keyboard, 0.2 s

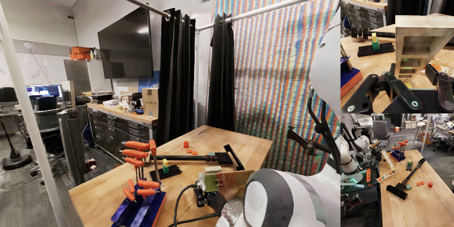R 119 364 410, -18 29 94, 98 4 18, 53. Camera 474, -1 24 97, 100 2 0

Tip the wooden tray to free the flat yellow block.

> x40
